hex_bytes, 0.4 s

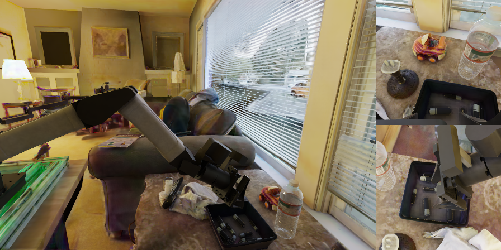R 164 395 526, 77 54 35, 41 0 -91, 64. Camera 500, 1 26 97, 100 -3 0

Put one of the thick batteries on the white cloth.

7D38198A78037FD80923E
